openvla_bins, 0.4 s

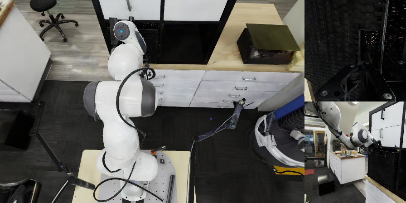R -115 -441 1008, 4 -42 91, 3 -91 -42, 28. Camera 1047, 0 -45 -89

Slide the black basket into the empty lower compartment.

130 128 128 130 127 129 0
